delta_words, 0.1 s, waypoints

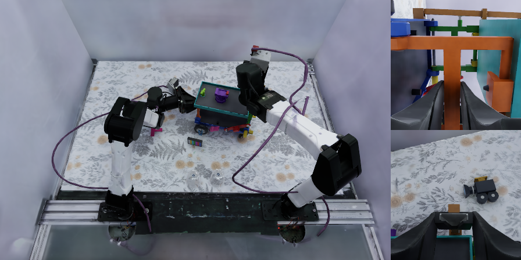R 201 671 621, 27 26 93, 96 2 -28, 32. L 11 819 614, 95 0 32, 0 -100 0, 14. Camera 937, -1 86 50, 100 1 0

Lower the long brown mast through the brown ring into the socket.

R up 8 near 2 tipnear 1 tipright 1 close 32 L near 1 tipaway 0 close 14
